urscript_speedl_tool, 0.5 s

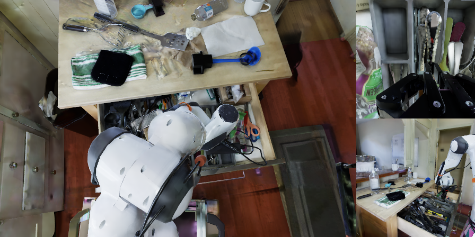R 158 1043 235, -2 100 -2, -100 -2 -6, 13. Camera 933, 0 95 31, 100 0 0

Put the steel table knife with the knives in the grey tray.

speedl(in_tool([0.000, 0.001, 0.037, 0.00, -0.01, 0.00]), a=5)
rq_move(255)
